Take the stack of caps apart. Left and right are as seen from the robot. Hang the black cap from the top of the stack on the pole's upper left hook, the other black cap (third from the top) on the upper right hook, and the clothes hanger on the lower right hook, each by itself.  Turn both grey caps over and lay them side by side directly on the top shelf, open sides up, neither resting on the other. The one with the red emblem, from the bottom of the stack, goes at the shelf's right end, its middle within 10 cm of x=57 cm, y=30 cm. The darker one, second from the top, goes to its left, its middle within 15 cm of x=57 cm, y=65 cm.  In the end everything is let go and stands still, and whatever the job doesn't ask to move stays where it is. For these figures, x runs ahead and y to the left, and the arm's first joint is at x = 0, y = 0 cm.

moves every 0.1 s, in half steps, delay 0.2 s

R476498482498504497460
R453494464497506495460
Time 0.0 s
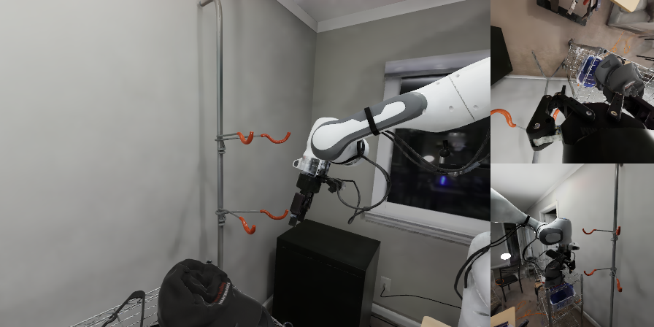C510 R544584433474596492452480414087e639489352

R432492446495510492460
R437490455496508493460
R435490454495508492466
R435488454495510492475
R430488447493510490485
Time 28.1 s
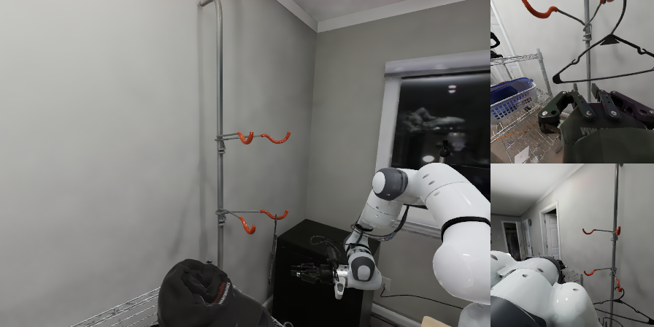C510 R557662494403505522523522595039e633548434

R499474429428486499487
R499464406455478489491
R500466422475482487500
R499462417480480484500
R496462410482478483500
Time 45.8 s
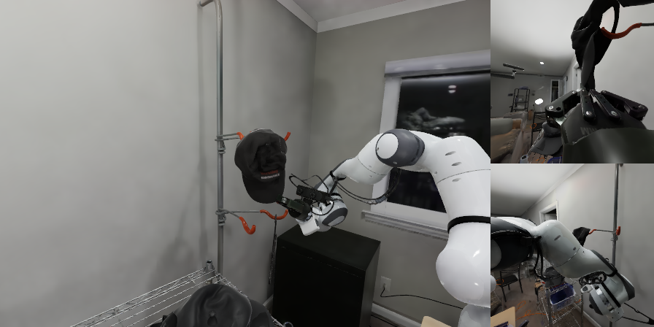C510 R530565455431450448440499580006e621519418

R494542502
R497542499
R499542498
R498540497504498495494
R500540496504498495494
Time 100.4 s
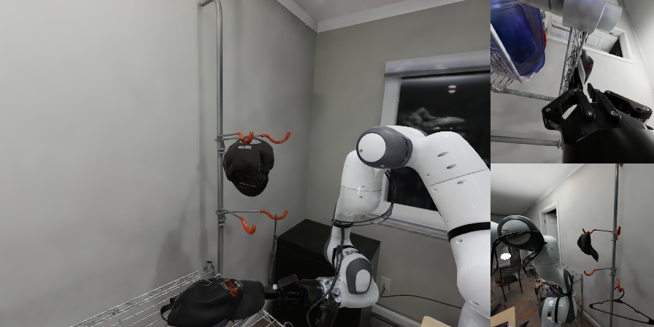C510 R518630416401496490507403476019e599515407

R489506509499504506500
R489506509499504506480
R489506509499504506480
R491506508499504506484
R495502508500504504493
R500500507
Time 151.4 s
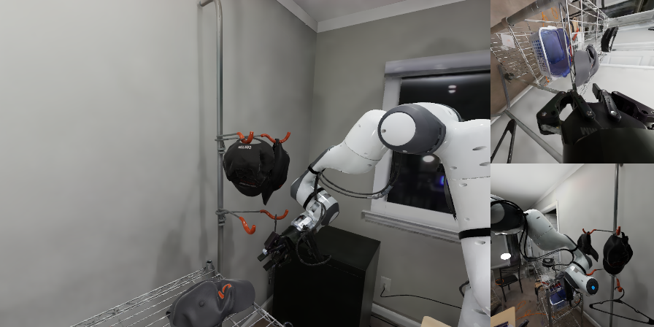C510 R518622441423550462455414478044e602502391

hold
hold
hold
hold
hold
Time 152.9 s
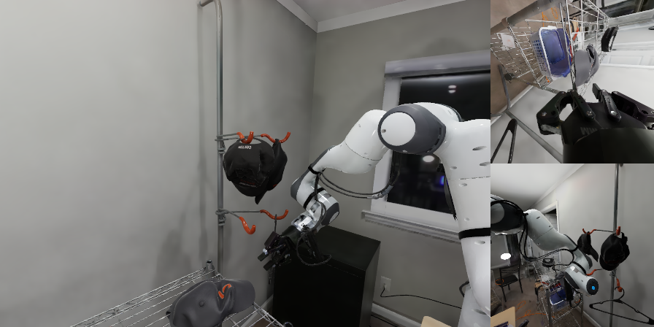C510 R519622441422550462455414478044e603502391

hold
hold
hold
hold
hold
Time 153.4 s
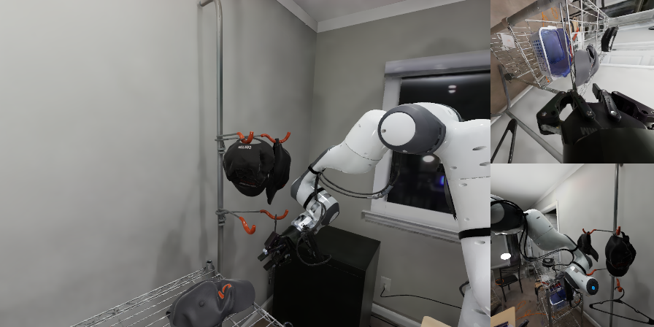C510 R519622441422550462455414478044e603502391

hold
hold
hold
hold
hold
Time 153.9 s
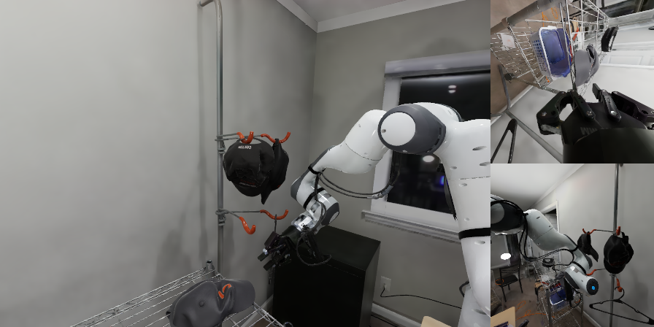C510 R519622441422550462455414478044e603502391

hold
hold
hold
hold
hold
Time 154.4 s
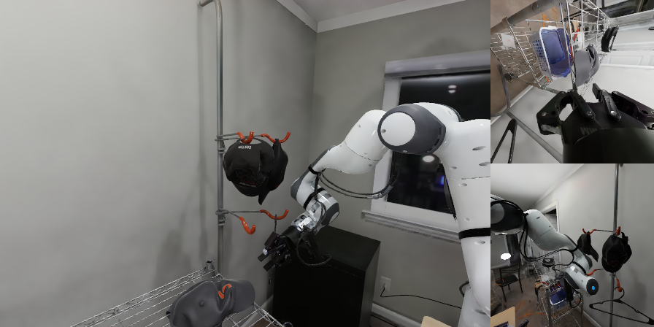C510 R519622441423550462455414478044e603502391

hold
hold
hold
hold
hold
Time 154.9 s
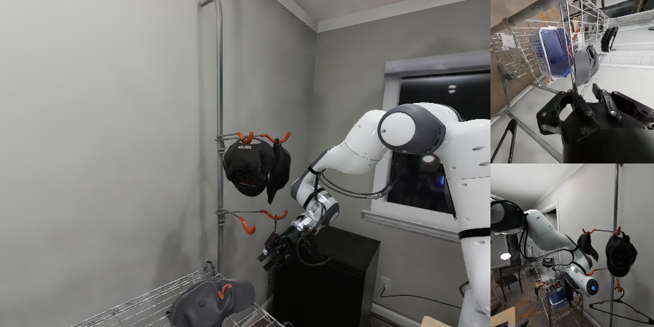C510 R519622441423550462455413478044e602503392

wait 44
R495520489493498514500
R490542478487494528500
R489564472481494536500
R485582474477492541500
R473572477481494534500
R459556481487498525500
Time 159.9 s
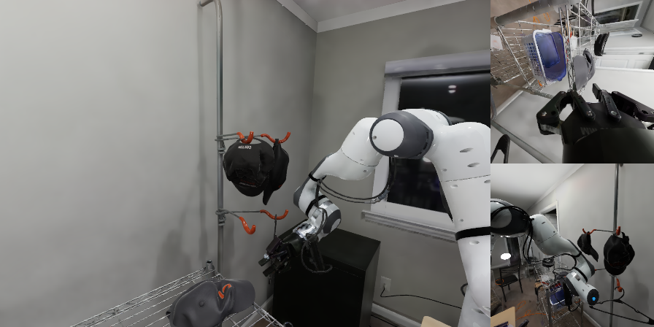C510 R519627435418534454470406484044e600507397

R447530484493500514500
R445508485498500508500
R452496488
R468494495
R473500496
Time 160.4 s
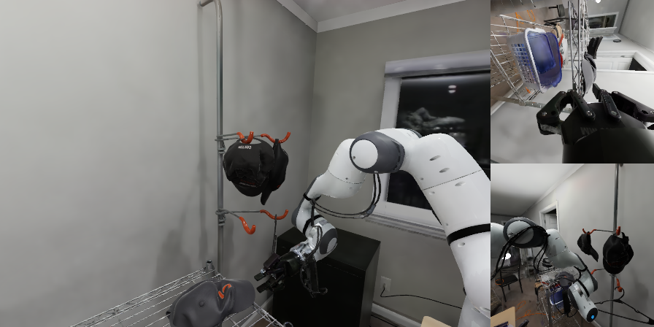C510 R512634431416522451481403489044e595517406

R477504494
R475506490
R472506490
R476508492
R480510494
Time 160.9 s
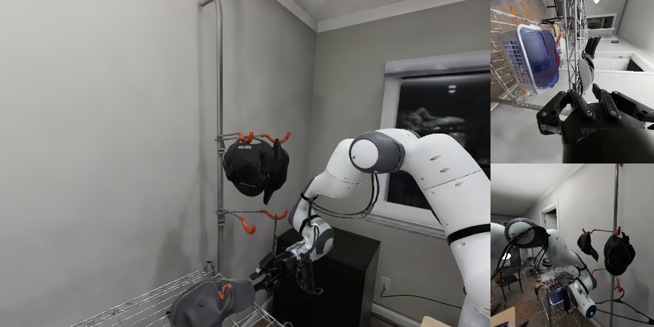C510 R510633430416521451482402489044e594517406

R481512496
R484512498501504494500
R486512500501504494500
R487514501501504494460
R488514500501504494460
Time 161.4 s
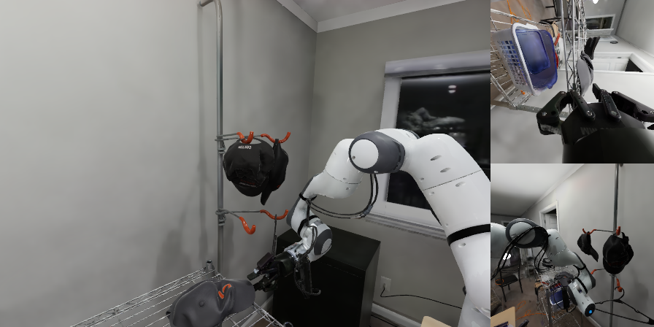C510 R508632429416520450483402489044e593517405

R488514500501504494460
R488514500501504494469
R490512499501502494479
R492508498500502496485
R496508500500500496485
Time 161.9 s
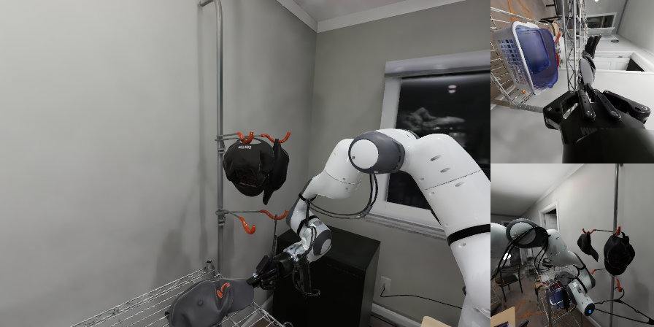C510 R507633429415521451482402489015e593517405

R497506499500500496485
R500506500
R500506500
R500504500
hold
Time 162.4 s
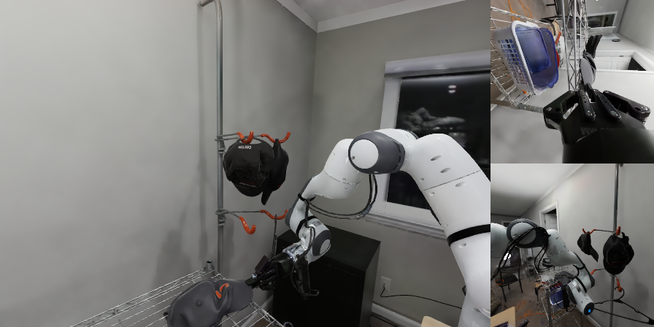C510 R506634429415522452481402489014e593517405

hold
hold
hold
hold
hold
hold
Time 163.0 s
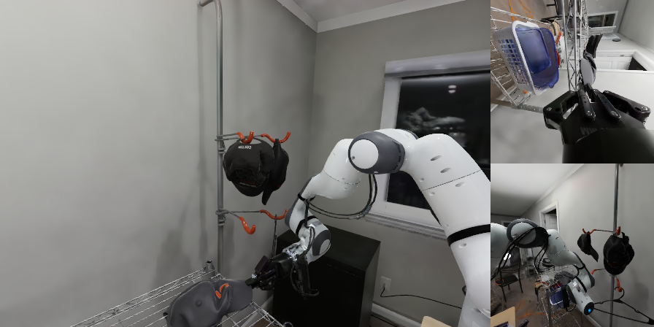C510 R506634429415522452481402489015e593517405

hold
R500476500495500508490
R500448500490500518490
R497418492479502523490
R497388488471504528490
R496366483462508529490
R498350478456510528490
R499342472452512526488
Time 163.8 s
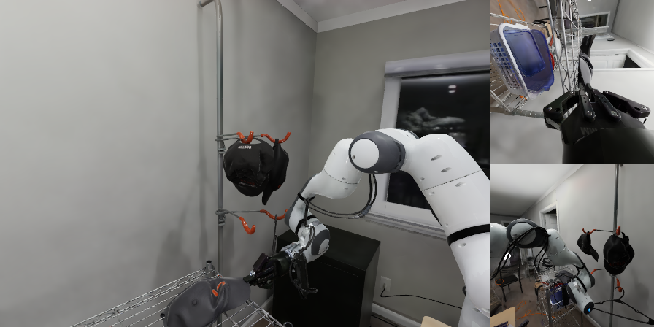C510 R504628427414515450484401498013e593517405

R503340467451512524489
R510372475465510520490
R518404484479508519491
R525430494489506516492
R524440501492506517492
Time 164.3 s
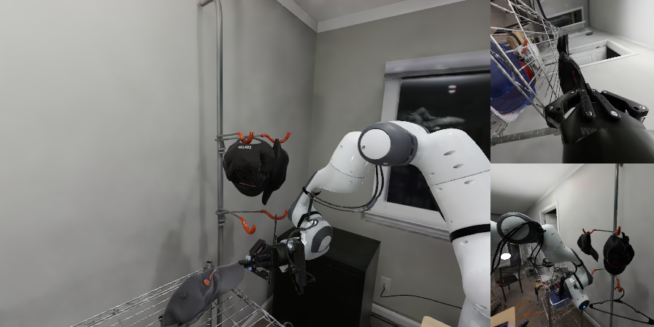C510 R500610423412498453491403523008e597512402

R524444504494506516492
R521444503495506518492
R518452503495504515492
R513464499498502511492
R504480495500500507492
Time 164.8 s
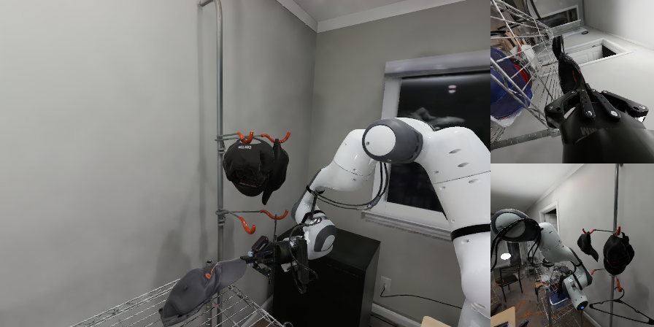C510 R502606423411492456495404526008e599510401

R498492494
R497500495
R496504498
R498504501
R499504503
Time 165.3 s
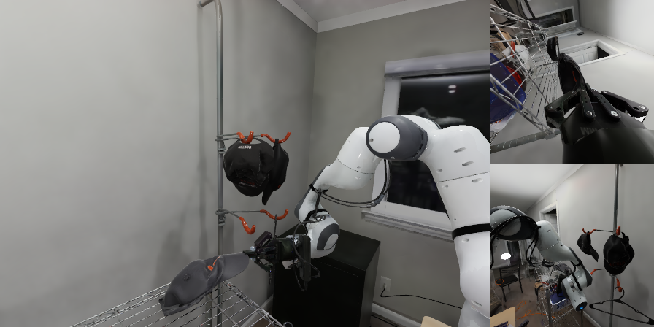C510 R503602422411489456498404527008e601508400

R499504503
R499504503
R499504503
R499504503
R499504503
R499504503
R499504503462496482492
R499504503426492462492
R499504503395488448492
R498502504381486441492
R498502504374486438492
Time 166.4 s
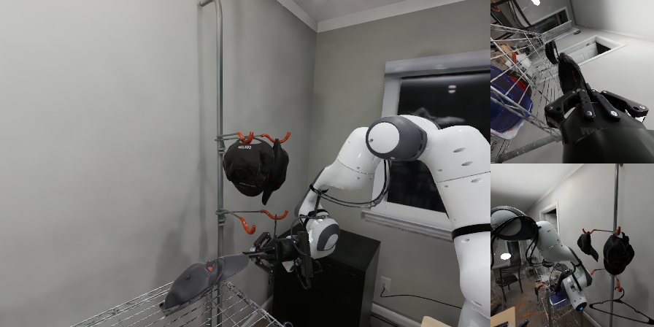C510 R503603422411489456485416551008e601509400

R497500502373484436492
R497500502371484436492
R497502502371484436492
R497504502370484434492
R497504502371484433492
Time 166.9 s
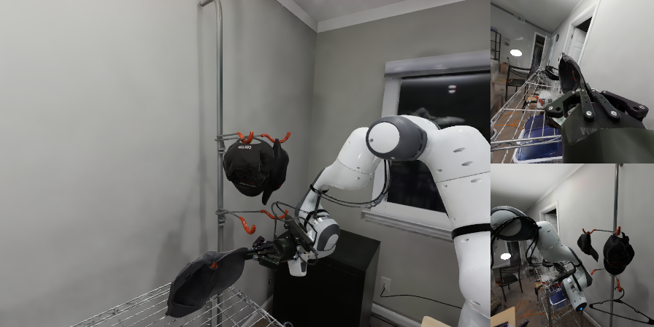C510 R503602422411489456457488590008e601509401

R497506502371482433492
R498506501371482433492
R498508501373482432492
R497510499373482432492
R495536496402488437492
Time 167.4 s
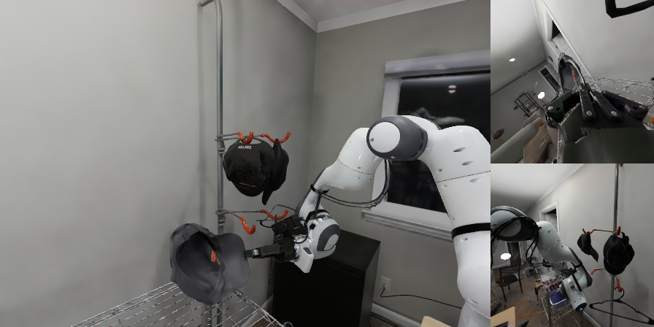C510 R503602423411487457462572558008e602509401

R492562491430494440492
R491582487453496442492
R493590481464496445492
R494568480477496460492
R496562479482496464492
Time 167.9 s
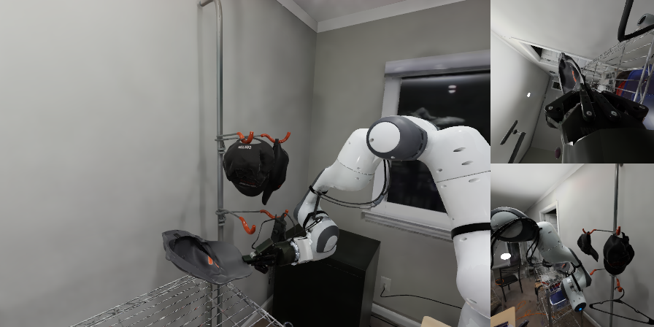C510 R502611423409498458491598515008e601509402

R498558482484496468492
R499556484487496468492
R500546486490494473492
R500540488494494480492
R499536491496494486492
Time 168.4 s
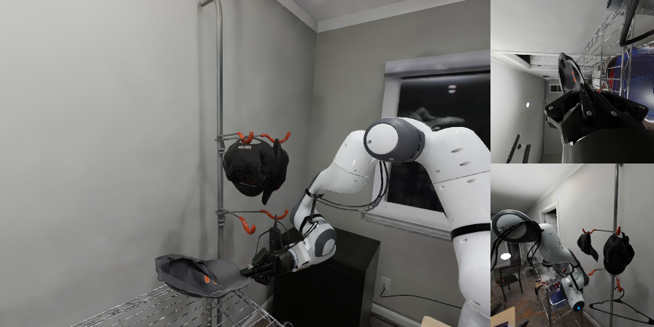C510 R501619421409508458506600505008e599510401

R500536493497494488492
R498536494498494489492e482514505
R497536495501494490492e482514505
R496534498501494490492
R494530499499494491492
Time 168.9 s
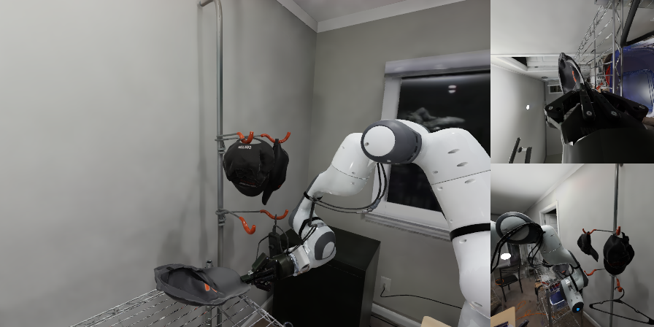C510 R502624420410511458510599502008e598512402

R496524500500496493492
R498520501500496493492
R498516501502496492492
R498512501503496493492
R498510501503496493492
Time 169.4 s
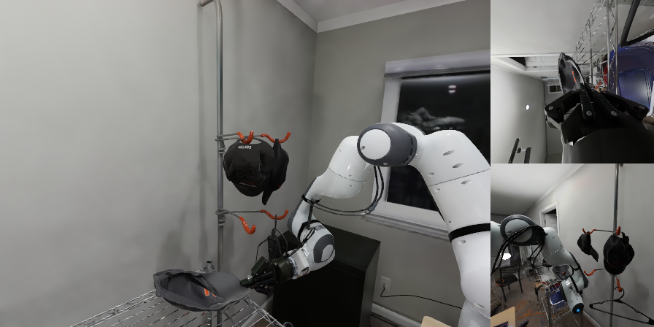C510 R501626419410511457511599502008e596513403

R498512501503496493492
R499510498501496494492
R499508498500496496492
R501506497
hold
hold
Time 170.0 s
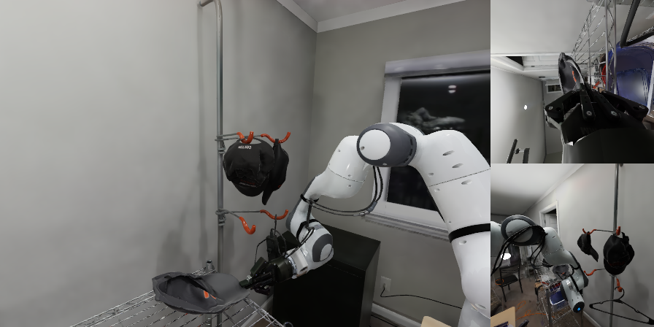C510 R501627420411513456513599503008e596513403

hold
hold
hold
hold
R500496500500500500518
R500496500500500500518
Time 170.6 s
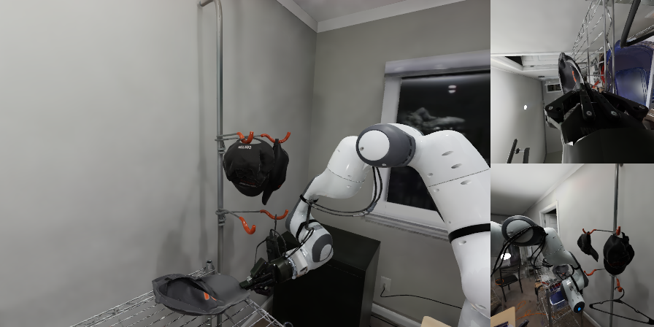C510 R501628419411514456514599503008e595514403

R500498500500500500517
R500498500500500500509
hold
hold
hold
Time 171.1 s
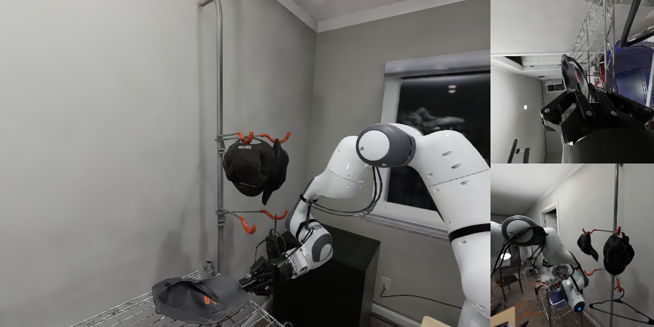C510 R501628420411514456514599503025e596514403

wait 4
R521504510
R541510519
R564506533500500500518
R581500541499502503518
R592476543498502504540
